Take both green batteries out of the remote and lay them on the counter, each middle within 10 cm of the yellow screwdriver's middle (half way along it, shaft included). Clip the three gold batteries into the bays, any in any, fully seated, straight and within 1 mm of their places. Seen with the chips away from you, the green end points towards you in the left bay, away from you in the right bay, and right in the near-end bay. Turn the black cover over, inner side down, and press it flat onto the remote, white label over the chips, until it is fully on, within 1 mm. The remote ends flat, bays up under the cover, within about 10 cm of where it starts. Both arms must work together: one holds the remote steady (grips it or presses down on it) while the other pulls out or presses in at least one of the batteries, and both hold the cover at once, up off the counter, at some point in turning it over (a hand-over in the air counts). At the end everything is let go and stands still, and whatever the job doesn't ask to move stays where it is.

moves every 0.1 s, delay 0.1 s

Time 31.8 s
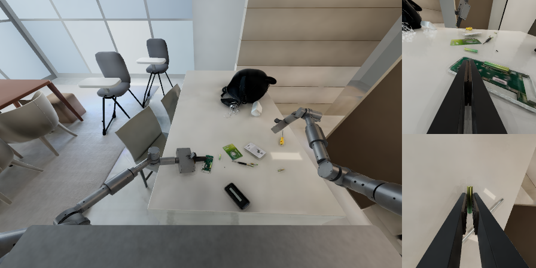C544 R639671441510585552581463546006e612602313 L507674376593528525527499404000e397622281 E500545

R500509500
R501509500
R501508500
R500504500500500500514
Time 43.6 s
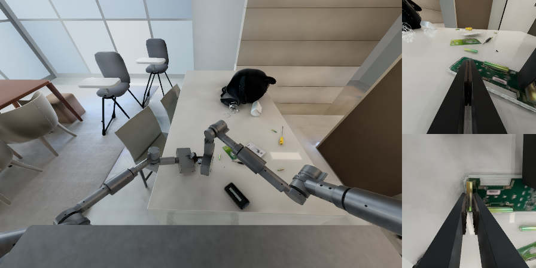C544 R509677356499600501523499597006e581612300 L507674376593528525527499404000e397622281 E500545

hold
R499499500500500500514
R499498500500500500508
hold
hold
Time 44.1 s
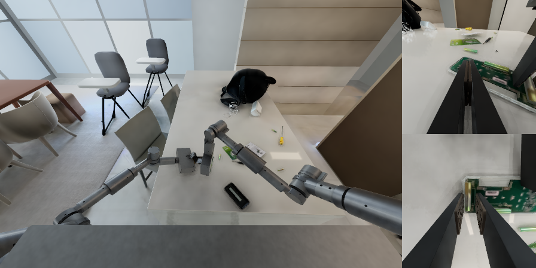C544 R509677357499600502523499597015e581612300 L507674376593528525527499404000e397622281 E500545

hold
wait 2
R500494500500500500504
R500488500
R500486501
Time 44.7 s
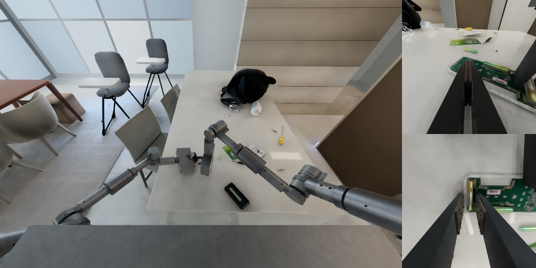C544 R509676356499600501523499597017e581611300 L507674376593528525527499404000e397622281 E500545

R500486501
R499486501
R499492501500520500500
R500497501500541500500
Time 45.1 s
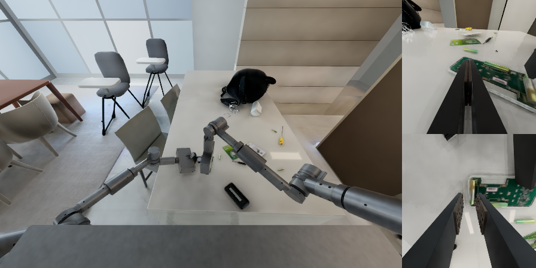C544 R509671356499600501529499596018e580611300 L507674376593528525527499404000e397622281 E500545

R500499500500546500500
R500500499500546500500e484504482
R499500499500546501500e484504482
R499500499500546500500
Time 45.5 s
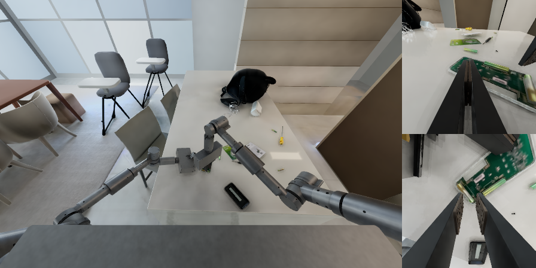C544 R509671356499600501584500555018e574612295 L507674376593528525527499404000e397622281 E500545

R499500499500546500500
R499500499500546500500
R500501499500526500500
R499500500500505500500e501500501
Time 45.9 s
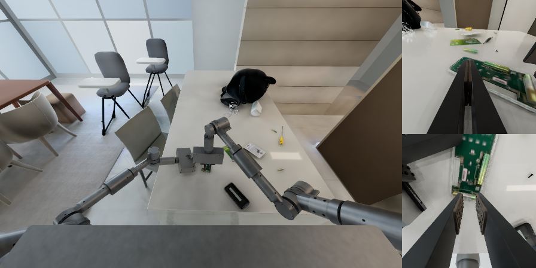C544 R509671356500600501600500493018e569613290 L507674376593528525527499404000e397622281 E500545

Re504500503
hold
hold
hold
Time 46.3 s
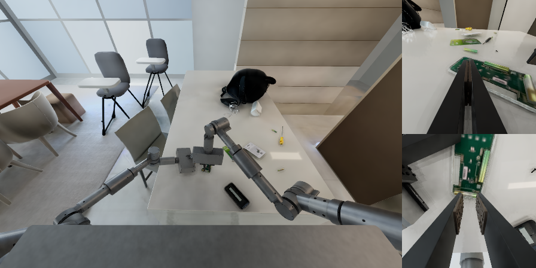C544 R509671355499600501600501490018e570612291 L507674376593528525527499404000e397622281 E500545

R505499510500504500500e509498512
R516497530500512501500e524492534
R521495537501513500500e528489539
R514496522501506499500e515493521
R505499506
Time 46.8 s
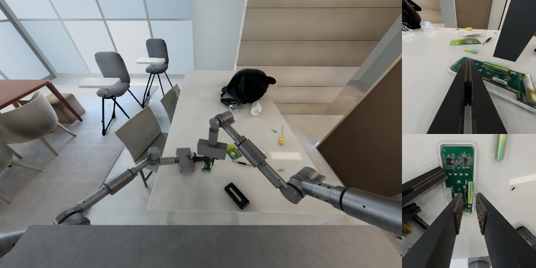C544 R515669366499600502597501477018e577610300 L507674376593528525527499404000e397622281 E500545

hold
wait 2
R500506500
R500512499
R500514499
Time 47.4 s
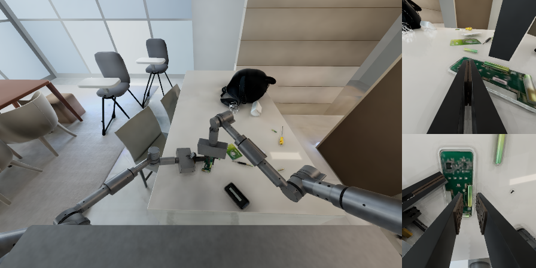C544 R515670367499600502597501476018e577609301 L507674376593528525527499404000e397622281 E500545

R500514499
R500512499
R500507499
R501506500
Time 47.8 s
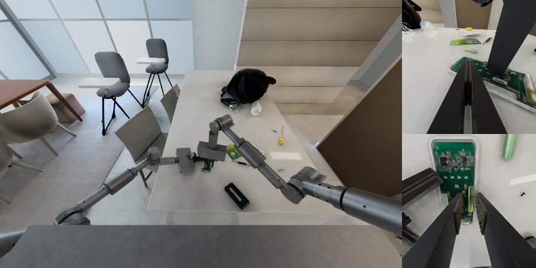C544 R515675366499600502597501476018e577610300 L507674376593528525527499404000e397622281 E500545

R501508500
R501506499
R501502500499500500482
R500501500499500500482
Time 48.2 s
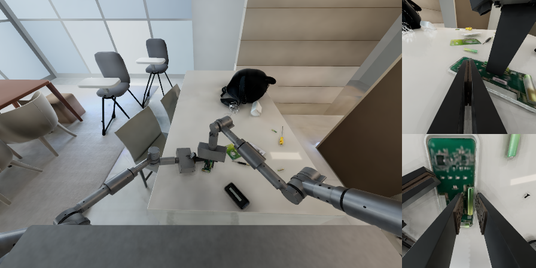C544 R515677366499600502597501476012e577610300 L507674376593528525527499404000e397622281 E500545

R500500500500500500495 B500500500
R500500500500500500495
R500500501500500500495
hold
R500496500
R500492500
R500489500
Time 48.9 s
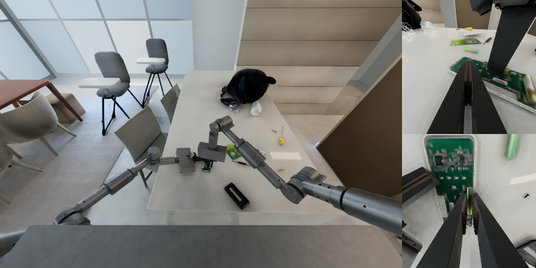C544 R515677367499600501597501476006e577610300 L507674376593528526527499404000e397622281 E500545

R501487500
R500485500
R500489499
R500496499 L499502500
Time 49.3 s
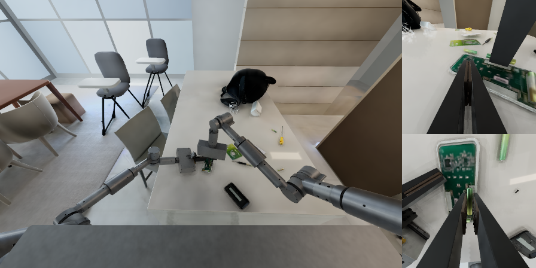C544 R515672366499600501597501476006e577610301 L507674376593527525527498404000e398622281 E500545

hold
hold
hold
R503499506501502500495e501500501
R512498520502509502495e503499503
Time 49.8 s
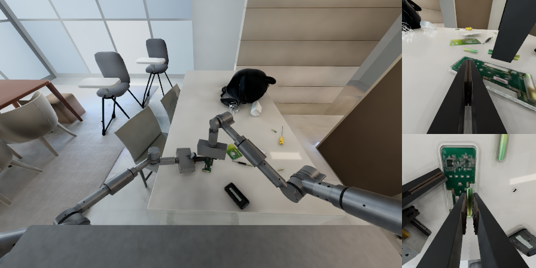C544 R515671366499600501597501476006e577609301 L507674376593528525527499404000e398622281 E500545

R525497537503517504495e507498505
R541497553505524505495e511497508
R557496564506531505495e514496510
R574496571506536505495e517495512
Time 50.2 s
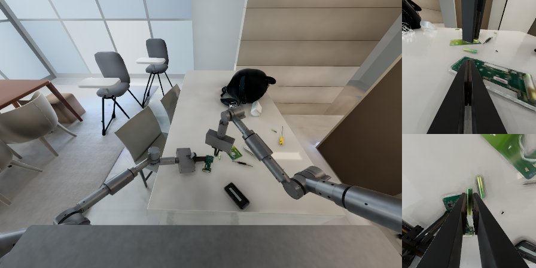C544 R527668384494599508586509450006e581608304 L507674376593528525527499404000e398622281 E500545

R589496571507539506495e519494513
R603498566507541506495e522495511
R613500557507541506495e524494512
R617500546507541505495e525494511
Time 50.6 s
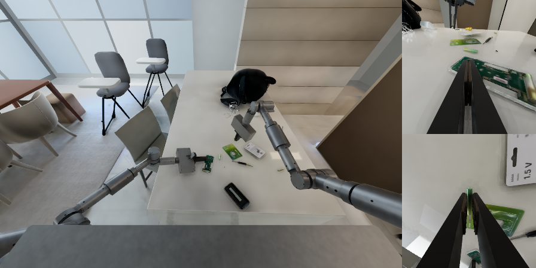C544 R566667414494597522543523412006e589606309 L507674376593528525527499404000e398622281 E500545

R616502534506539505495e525493510
R608503522506535504495e523493509
R597504512505530504495e521494507
R580504505504524503495e518494506
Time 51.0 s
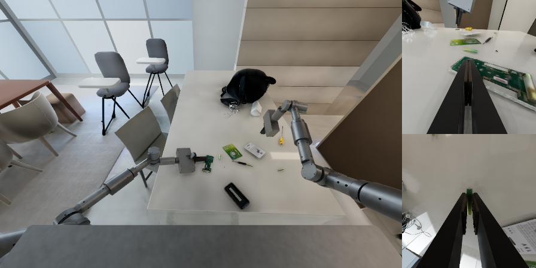C544 R614667427502594533489533406006e598603313 L507674376593528525527499404000e397622281 E500545

R559503501502518502495e514496504
R534502499501511501495e509497503
R512501499501504501495e503500500
R502501500
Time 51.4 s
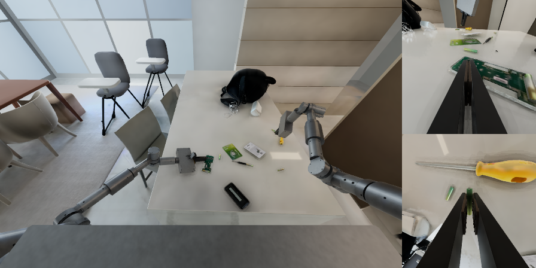C544 R636668427507594534466535412006e604602314 L507674376593528525527499404000e397622281 E500545

hold
hold
hold
R500506500
R500512500
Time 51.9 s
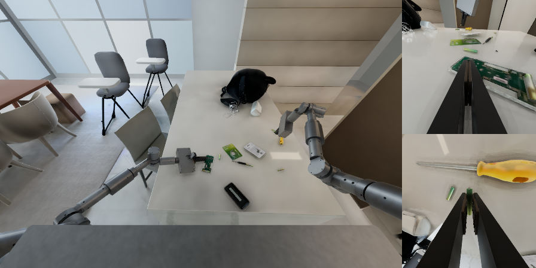C544 R635668428507594535466535413006e604602314 L507674376593528525527499404000e397622281 E500545

R500514500
R500513500
R500510500
R500509499
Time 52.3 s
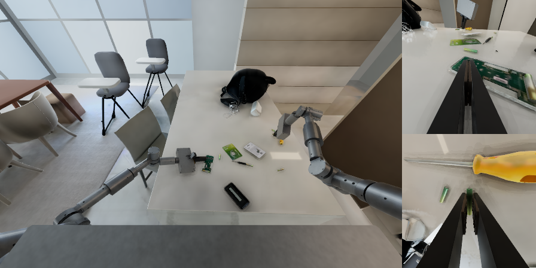C544 R635674428507593535467535412006e604602314 L507674376593528525527499404000e397622281 E500545

R500509500
R500506500
R500502500500500500514
R500500500500500500514
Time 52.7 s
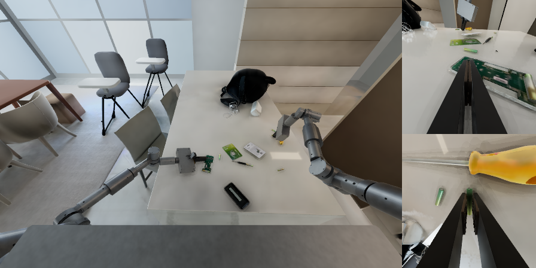C544 R635676428507593535467535413010e605602314 L507674376593528525527499404000e397622281 E500545

R500500499500500500505
hold
hold
hold
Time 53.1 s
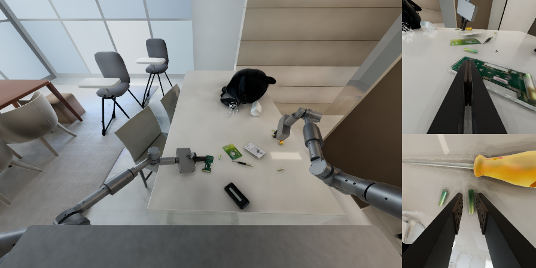C544 R636676429507593536466536413019e605602314 L507674376593528525527499404000e397622281 E500545

R500494500
R500488500
R499487500
R500485501
R500485501
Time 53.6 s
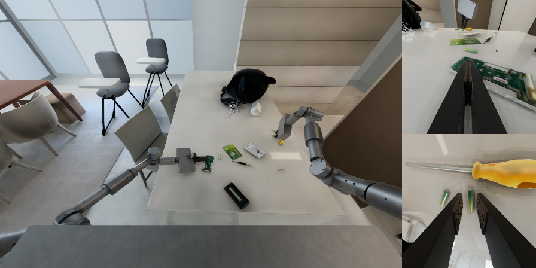C544 R636673427507594535466535413019e604602314 L507674376593528525527499404000e397622281 E500545

R500486501
R499492500
R499498500
hold
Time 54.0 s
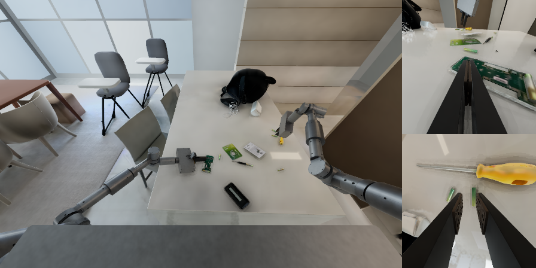C544 R636669427507593535466535413019e604602314 L507674376593528525527499404000e397622281 E500545

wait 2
R498499498e500501499
R492497492498502500500e500505494
R481496484497504501500e500510489
R470497474496504502500e500516481
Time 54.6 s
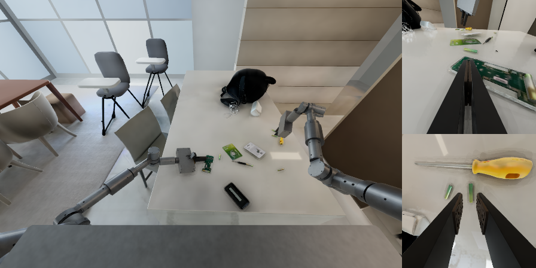C544 R633667425507594533464534413019e604603312 L507674376593528525527499404000e397622281 E500545

R457499464494503503500e501520475
R444500455492502503500e501521472
R434503445491501503500e501522468
R427505435490500503500e501522466
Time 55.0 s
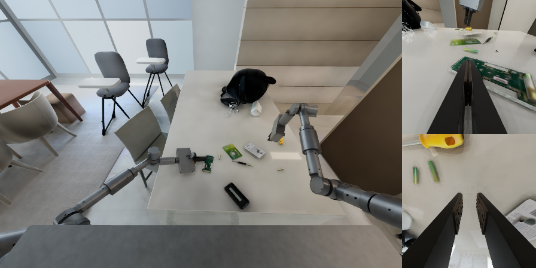C544 R613666409504597524458523412019e604611302 L507674376593528525527499404000e397622281 E500545

R427508428489498502500e502519467
R433508426489496502500e502516469
R444507430489496501500e502513474
R459505443491497500500e502509481
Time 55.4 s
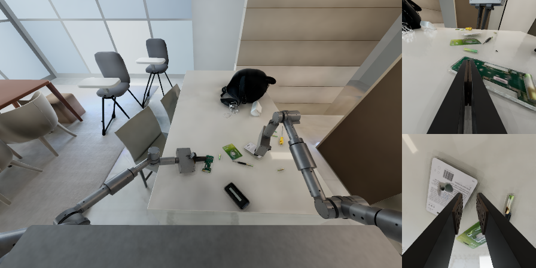C544 R584669379501600508460508409019e605619289 L507674376593528525527499404000e397622281 E500545

R476503465495498500500e501505488
R491502487e500502495
R499501498
hold
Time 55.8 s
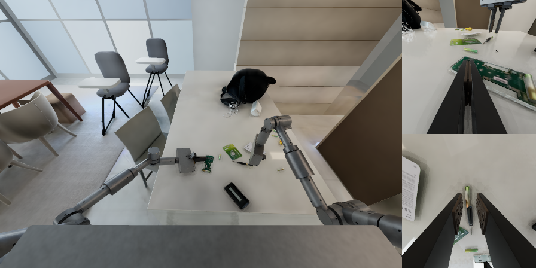C544 R574671366500600501463501407019e605621285 L507674376593528525527499404000e397622281 E500545

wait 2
R500501500
R500503501500499500500
R500505501
R500505501500498500500
R501504500
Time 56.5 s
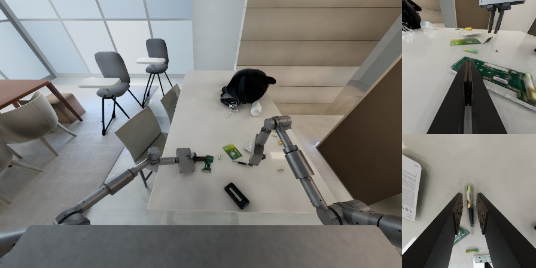C544 R574671367500600501464502407019e605621284 L507674376593528525527499404000e397622281 E500545

R501504500
R500505501500499501500
R500505501500498501500
R501505500
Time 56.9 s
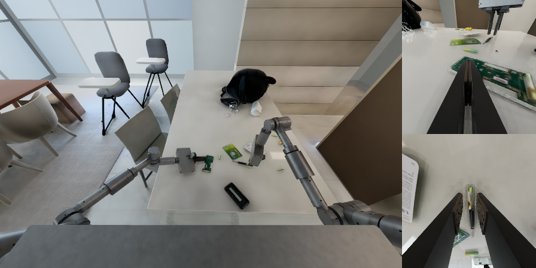C544 R574673367500600502465501406019e605621284 L507674376593528525527499404000e397622281 E500545

R501503500
hold
hold
hold
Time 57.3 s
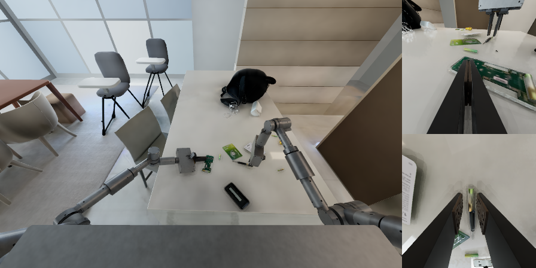C544 R575674367499600501466501406019e606621284 L507674376593528525527499404000e397622281 E500545

hold
R499504499500499499500
R498507497
R499510497
R500511498
R500507499499499500481
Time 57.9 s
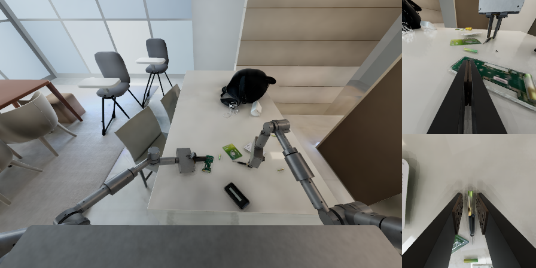C544 R575677367500600502467502406019e606621283 L507674376593528525527499404000e397622281 E500545

R500501500500499500481
R499502498500499499495
R499501499500500500495
R500501499500500500495
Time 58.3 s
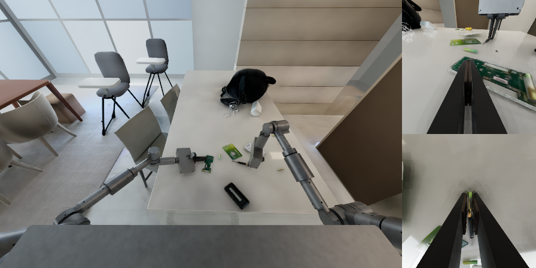C544 R574678367500600502467502406006e606621283 L507674376593528525527499404000e397622281 E500545

R500494499
R500488500
R500486500
R500486501
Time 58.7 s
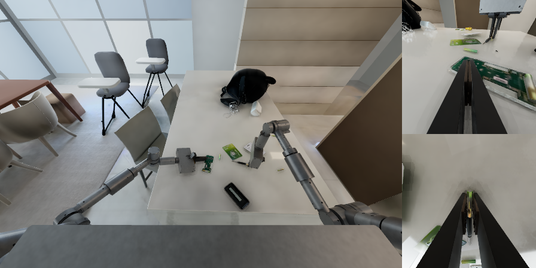C544 R575677366501600501468501405006e606621283 L507674376593528525527499404000e397622281 E500545

R500486501
R500486501
R500486501
R500487501
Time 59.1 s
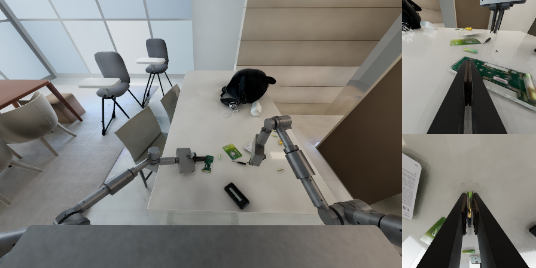C544 R574670366501600501468501405006e606621285 L507674376593528525527499404000e397622281 E500545

R500492500500484500495
R500498500500468500495
R501500500500463500495
R501500500500463500495
